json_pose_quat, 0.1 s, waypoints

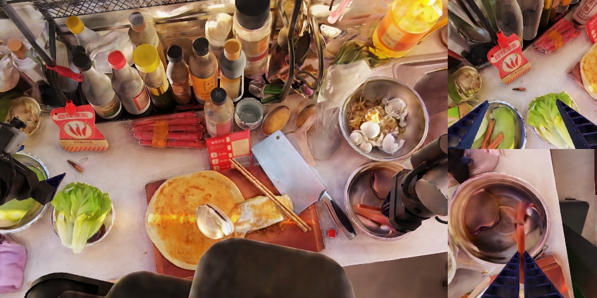R 284 -298 109, -9 0 -100, -100 -2 9, 8. L 242 417 199, 52 -22 -83, -38 -93 1, 103. Camera 137 27 1096, 21 4 -98, 18 -98 0
{"right": {"position": [0.284, -0.298, 0.109], "rotation": [0.034, 0.713, -0.700, -0.031], "gripper": 0.008}, "left": {"position": [0.242, 0.417, 0.199], "rotation": [0.060, 0.938, -0.182, 0.288], "gripper": 0.103}}

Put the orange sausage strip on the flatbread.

{"right": {"position": [0.299, -0.265, 0.109], "rotation": [0.032, 0.713, -0.699, -0.027], "gripper": 0.000}}
